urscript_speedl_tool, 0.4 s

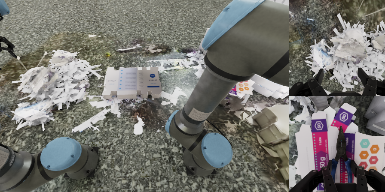R 528 595 574, 0 100 0, 94 0 -34, 53. L -685 464 522, 0 100 0, 32 0 95, 88. Camera 744, 0 82 57, 100 0 0

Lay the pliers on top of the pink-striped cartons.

speedl(in_tool([0.000, 0.001, 0.001, 0.00, 0.00, 0.00]), a=5) # right
rq_move(0) # right
speedl(in_tool([0.000, 0.000, 0.000, 0.00, 0.00, 0.00]), a=5) # left
rq_move(0) # left
